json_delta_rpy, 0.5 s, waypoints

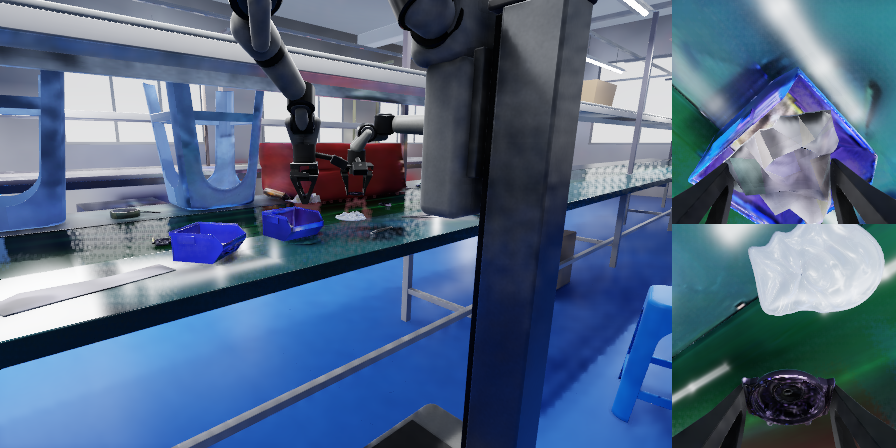R 456 -132 82, 8 -5 -100, 57 82 0, 49. L 346 137 99, -1 -1 -100, -80 60 0, 57. Camera -455 676 237, 76 -61 -21, -62 -78 0

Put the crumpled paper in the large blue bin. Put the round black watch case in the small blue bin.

{"right": {"position": {"x": -41.5, "y": 140.4, "z": 17.8}, "rotation": {"roll": -0.2, "pitch": -0.9, "yaw": 24.5}, "grip": 0.51}, "left": {"position": {"x": -23.1, "y": 148.0, "z": 2.6}, "rotation": {"roll": 0.5, "pitch": -0.2, "yaw": -9.7}, "grip": 0.60}}
